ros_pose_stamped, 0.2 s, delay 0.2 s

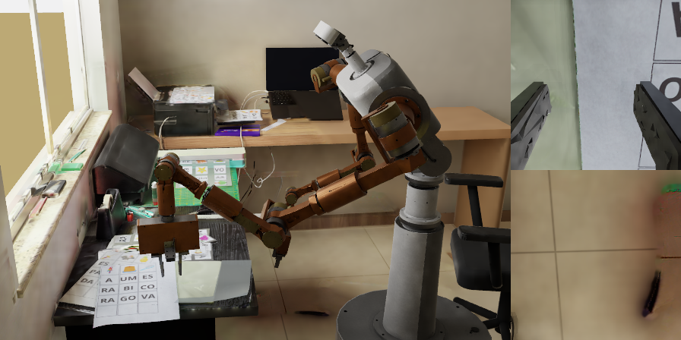R 453 -436 -354, 22 1 -98, 1 -100 0, 84. L 817 369 63, -2 1 -100, 99 11 -2, 38. Base. Camera 686 1784 863, -6 -94 -34, -100 7 0
right_pose: {position: {x: 0.4528, y: -0.4359, z: -0.3537}, orientation: {x: -0.994, y: -0.004, z: -0.110, w: 0.003}}
right_gripper: {position: 0.0840}
left_pose: {position: {x: 0.8171, y: 0.3689, z: 0.0635}, orientation: {x: -0.668, y: -0.744, z: 0.003, w: 0.008}}
left_gripper: {position: 0.0375}
base: {forward: 0.0000, left: 0.0000, turn_left: 0.000}

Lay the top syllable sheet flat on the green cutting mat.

right_pose: {position: {x: 0.4529, y: -0.4357, z: -0.3537}, orientation: {x: -0.994, y: -0.005, z: -0.111, w: 0.003}}
left_pose: {position: {x: 0.8177, y: 0.3673, z: 0.0601}, orientation: {x: -0.667, y: -0.745, z: 0.002, w: 0.006}}
left_gripper: {position: 0.0370}
